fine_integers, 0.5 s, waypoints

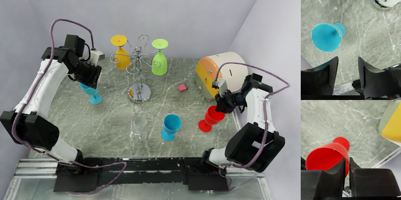R 253 -372 155, 36 39 -85, 74 -68 0, 5. L 338 248 231, 39 -18 -90, -46 -89 -2, 45. Camera -124 -4 854, 52 -4 -86, -1 -100 4
25332,-37157,15506,-25864,-11360,-7384,512,33795,24814,23091,28942,-7191,6608,4451

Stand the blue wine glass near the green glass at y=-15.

25293,-37190,16616,-25893,-11357,-7282,0,36580,26046,21474,28819,-8030,5562,4384
